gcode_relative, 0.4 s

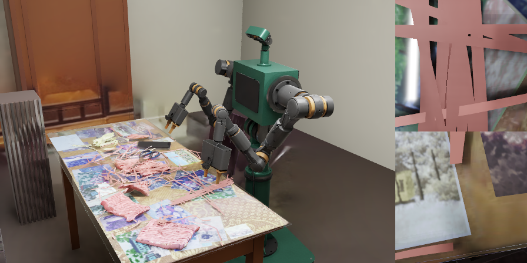R 352 -429 50, 54 -2 -84, -1 -100 2, 72. L 352 228 52, 17 5 -98, 29 -96 1, 72. Camera 942 1679 832, -32 -88 -34, -94 34 0

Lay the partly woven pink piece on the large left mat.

T2 G91 G1 X0.4 Y0.3 Z-11.7 A0.0 B-0.1 C0.5 S71.9
